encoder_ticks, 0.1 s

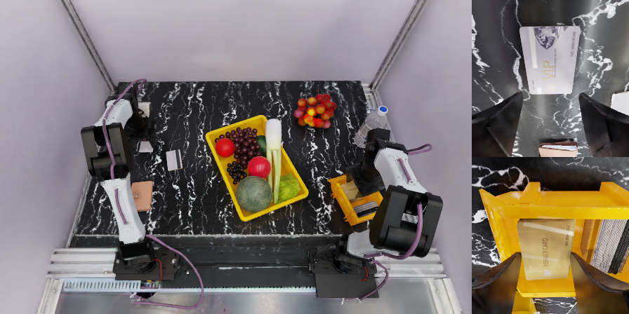R joints -16 82 52 -53 12 55, 227 -376 72, 7 -23 -97, -95 -31 1, 55. L joints 9 128 101 -53 2 10, 430 381 27, 17 0 -99, -1 -100 0, 65. Camera -172 14 963, 50 1 -86, 0 -100 -1
1870,2982,2643,1441,2184,2677,55,2152,3509,3200,1441,2068,2157,65

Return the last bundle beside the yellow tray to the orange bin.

1871,3013,2614,1497,2186,2677,45,2152,3509,3200,1441,2068,2157,66
